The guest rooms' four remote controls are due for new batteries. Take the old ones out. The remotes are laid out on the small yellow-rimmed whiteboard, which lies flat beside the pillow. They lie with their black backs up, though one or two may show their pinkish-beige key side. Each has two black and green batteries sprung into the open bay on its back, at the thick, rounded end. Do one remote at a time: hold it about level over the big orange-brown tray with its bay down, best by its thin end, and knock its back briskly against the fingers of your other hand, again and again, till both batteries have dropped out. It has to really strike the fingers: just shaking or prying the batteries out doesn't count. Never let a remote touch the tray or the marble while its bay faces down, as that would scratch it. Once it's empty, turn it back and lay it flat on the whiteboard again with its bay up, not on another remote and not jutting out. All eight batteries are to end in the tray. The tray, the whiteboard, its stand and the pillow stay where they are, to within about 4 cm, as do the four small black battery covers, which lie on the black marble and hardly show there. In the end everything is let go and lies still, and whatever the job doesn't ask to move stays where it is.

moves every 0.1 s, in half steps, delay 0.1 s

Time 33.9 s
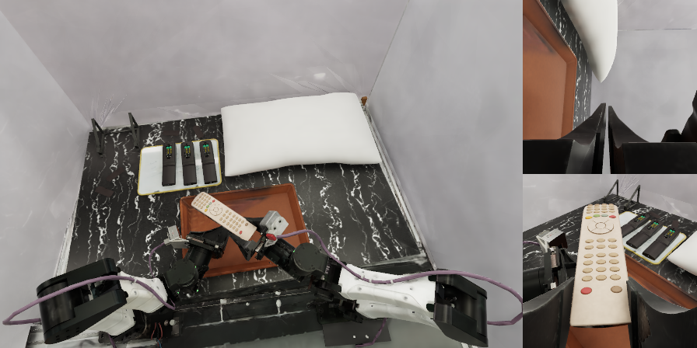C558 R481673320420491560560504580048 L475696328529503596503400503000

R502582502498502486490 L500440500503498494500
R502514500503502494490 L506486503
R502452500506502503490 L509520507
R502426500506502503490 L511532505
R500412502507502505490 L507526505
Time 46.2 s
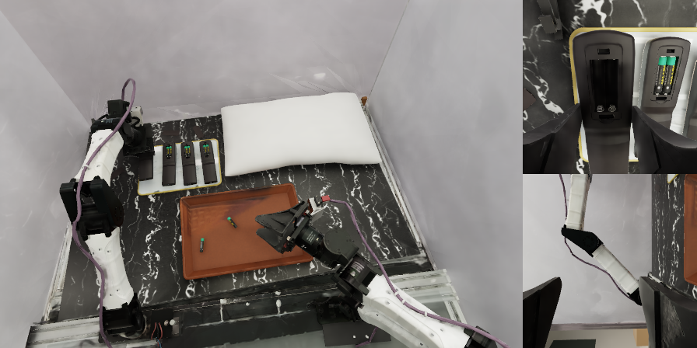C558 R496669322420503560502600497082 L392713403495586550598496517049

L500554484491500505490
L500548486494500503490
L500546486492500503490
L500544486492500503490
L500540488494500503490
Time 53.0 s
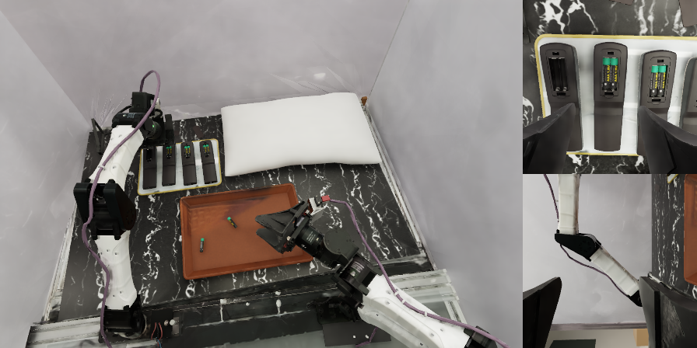C558 R496669322420503560502600497082 L409703406490582556598499519065

L500514498
L500510498
L500506498
hold
hold
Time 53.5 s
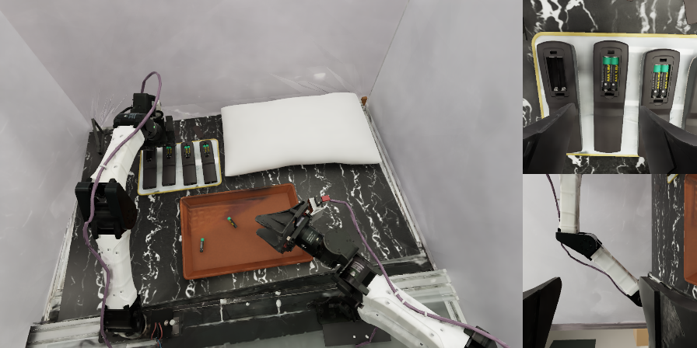C558 R496669322420503560502600497082 L409705406490583555598500519065

hold
L502528498500502498500
L504552499500504498500
L506570497
L506558501504504499500
L506532513510504499500
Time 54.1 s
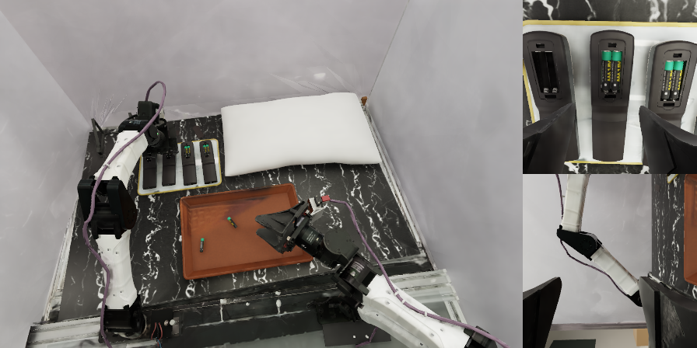C558 R496669322420503560502600497082 L409715403490586550598501519065

L506516519514504500500
L506508517512504500500
L504506513510504499500
L505504509508504499500
L505506507506504499500
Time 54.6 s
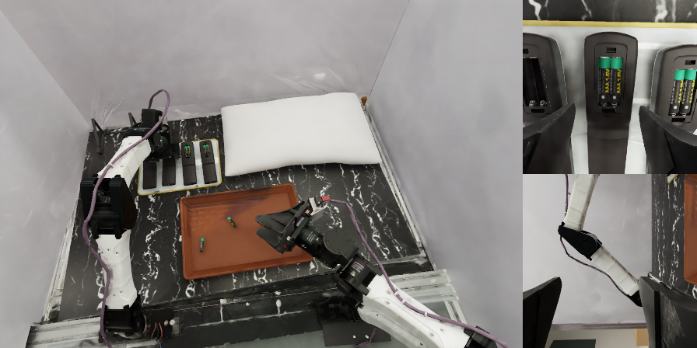C558 R496669322420503560502600497082 L409721405490584553598500519065

L503510504504504499500
L504510502504504499500
L504512502
L504516499
L504510501
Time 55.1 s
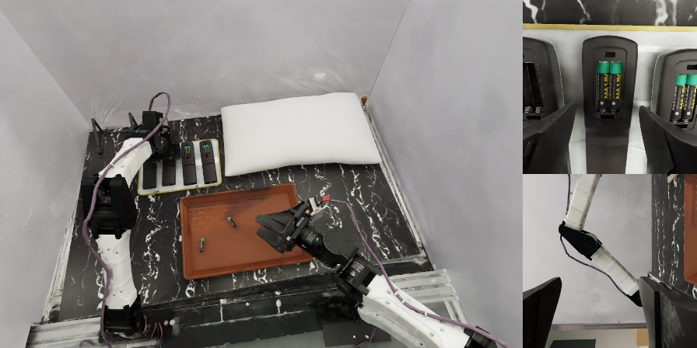C558 R496669322420503560502600497082 L409723405490584554598499519065

L504506501
L504504501
L504504499
L504504499
L504504499
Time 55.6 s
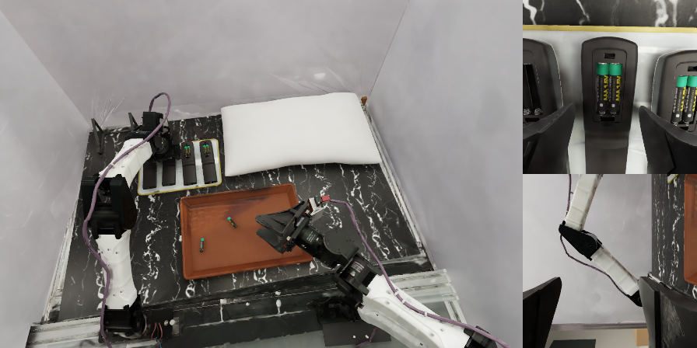C558 R496669322420503560502600497082 L409723406490583555598499519065

L502502498
hold
L500496500
L500494502
L500494500
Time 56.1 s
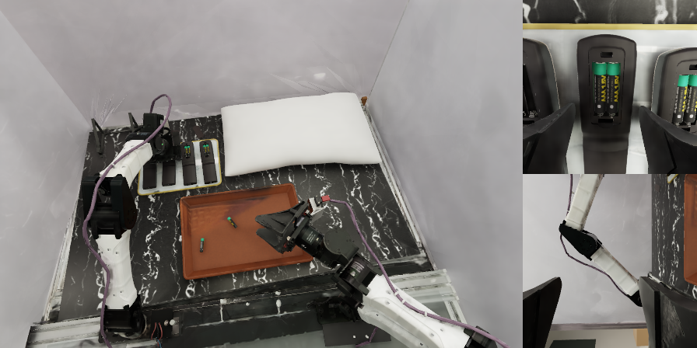C558 R496669322420503560502600497082 L410725405491583555598499518065

L500494500
L500494498
L500494498500500500487
L500494498500500500487
L500494498500500500490
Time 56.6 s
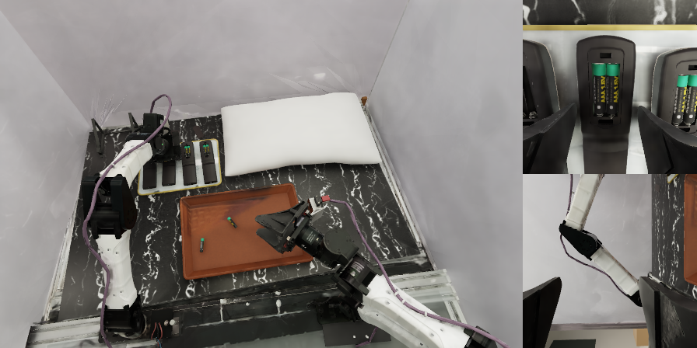C558 R496669322420503560502600497082 L410725405491583555598499517058

L500496498
L500496498
L500494498
L500496498
L500496498
L500496498
L500496500
L500496500
L500496500500500500492
L500496500500500500492
L500496500500500500494
L500496500502500500495
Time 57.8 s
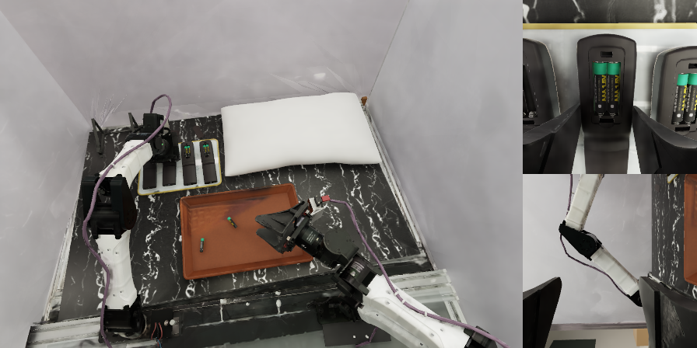C558 R496669322420503560502600497082 L410725405492583555599499517050

L500496502502500500495
L500496502502500500495
R502502496 L499466504502500500460
R503504494 L499436504
R505504495 L499416504
R505508491 L506392503508498497490
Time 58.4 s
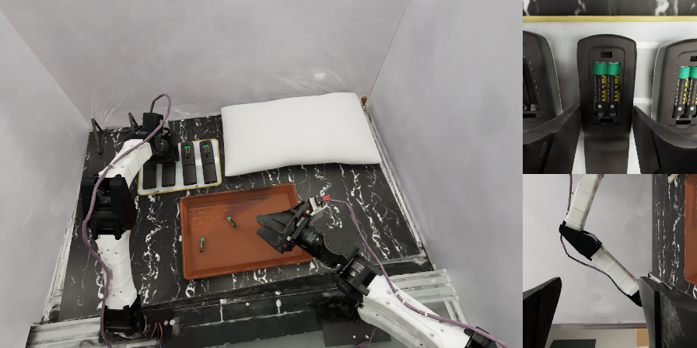C558 R496669322420503560501600497082 L410723404491585552599499517049

R505514491 L508384497513496492490
R503518490 L511406491511494491490
R505522493 L523416481516490482490
R505526493 L532428468519484474490
R506524497496504498500 L530454472515486476490
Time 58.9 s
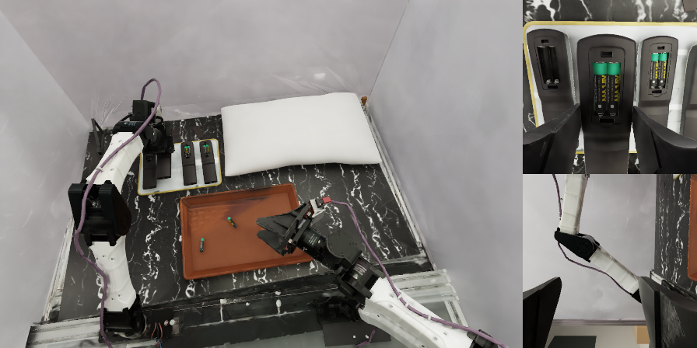C558 R497668320419501559500600498082 L411706401493582557598495519049

R504522499496504498500 L538454471522484471490
R503518504496504498500 L543452477529480463490
R503516506497504496500 L537472480524482469490
R503516504496504498500 L543460479529480463490
R503516504496504498500 L548446488535480462490
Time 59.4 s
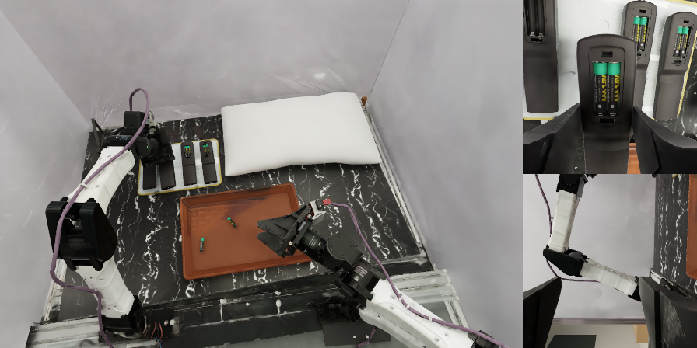C558 R497669319419501559500600498082 L416699389500579562594479526049

R503514504 L539460491530482468490
R503510504 L542452485531482464490
R502504502 L546444488535480460490
L537462491529482465490
L543456481529480463490
